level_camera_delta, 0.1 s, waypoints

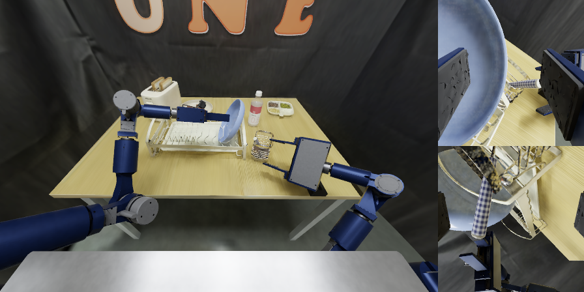R 198 406 392, -73 28 63, -24 75 -61, 86. L 19 311 481, 95 22 20, 29 -49 -82, 49. Base. Head 0 44. Camera 512, 1 69 72, 100 -1 0

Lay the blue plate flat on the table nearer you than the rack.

R500500500500500500500 L503500496500500513517 B499500500 E500496
